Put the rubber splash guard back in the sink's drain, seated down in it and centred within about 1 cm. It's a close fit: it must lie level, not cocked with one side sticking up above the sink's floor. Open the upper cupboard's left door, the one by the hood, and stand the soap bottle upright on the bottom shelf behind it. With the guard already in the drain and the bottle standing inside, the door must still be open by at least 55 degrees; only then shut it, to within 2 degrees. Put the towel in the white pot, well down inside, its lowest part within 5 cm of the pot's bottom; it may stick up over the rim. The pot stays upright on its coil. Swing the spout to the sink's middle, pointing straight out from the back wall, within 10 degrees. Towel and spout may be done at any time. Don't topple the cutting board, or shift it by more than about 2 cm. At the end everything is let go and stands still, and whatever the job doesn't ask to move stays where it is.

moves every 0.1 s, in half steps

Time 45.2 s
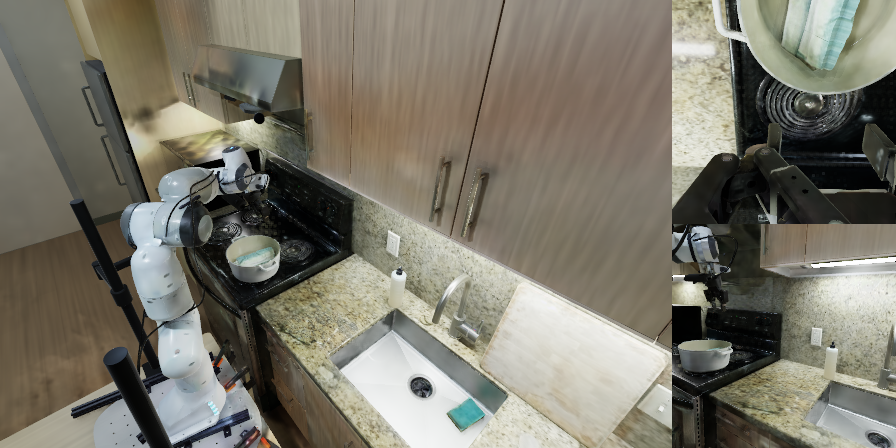C533 R422688556520596520432499573062e392613425

R588366476528496465500
R588366471528496467500
R586364470527496467500
R581364470527496467500
R573364472526496470500
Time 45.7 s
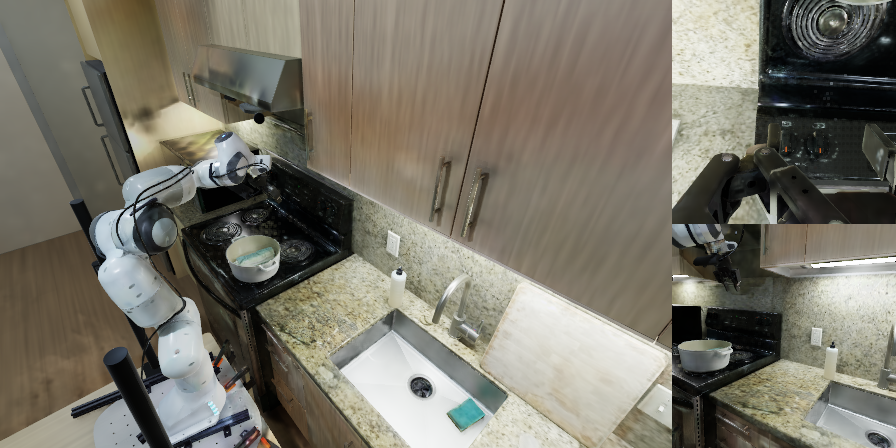C533 R439662553537586536430500572062e377612415

R566366471526494472500
R563366470526494475500
R561368469525492477500
R561368469525492477500
R559368470525492477500
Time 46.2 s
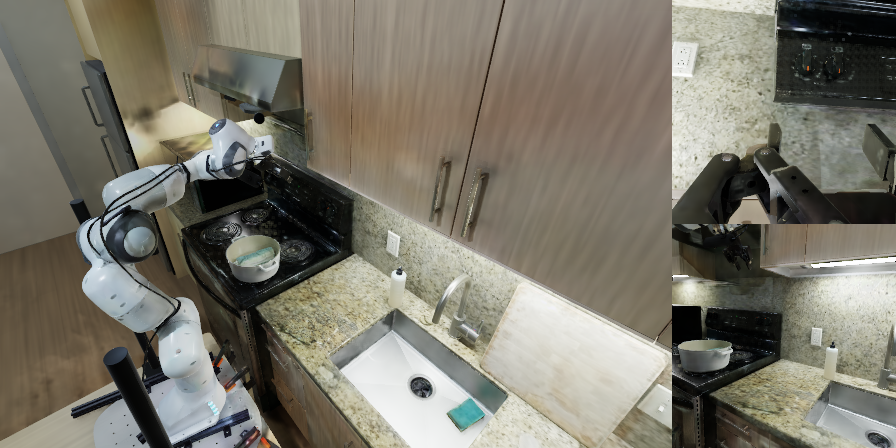C533 R452636547549572550428501570062e370613409

R557368471525492477500
R553366472524490480500
R552364473524490480500
R552362475522488481500
R552362475523488483500
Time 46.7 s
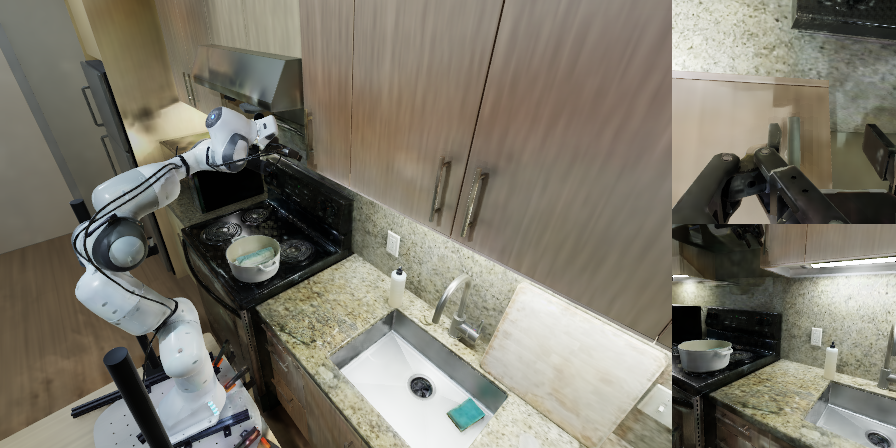C533 R464610539556556561426501567062e368613404

R534404488516490488500
R518446500510492493500
R504480514505494497500
R498494519
R499496516
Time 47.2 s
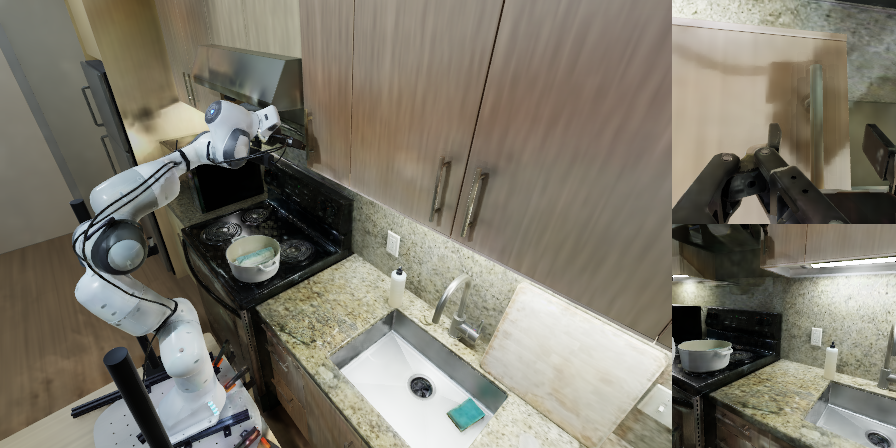C533 R467601537557550565425501566062e370613403

R501498515
R502498514
R505500511
R503498507
R502498504
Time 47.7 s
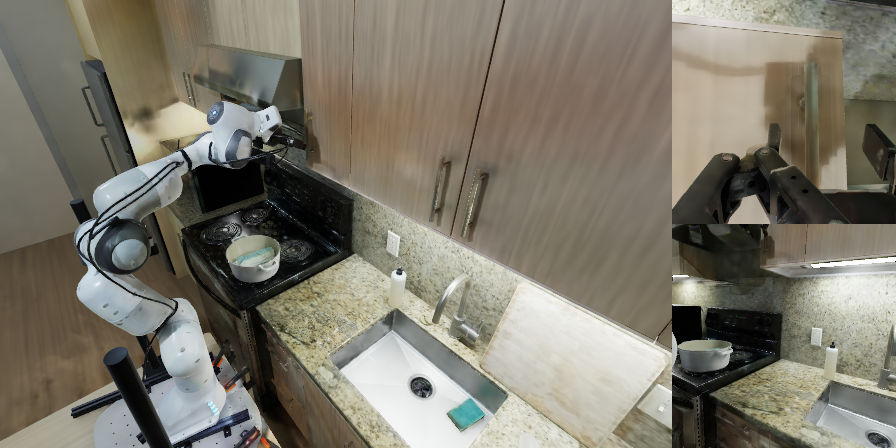C533 R467601539556550566423500564062e371612403

R501496502
hold
hold
hold
hold
hold
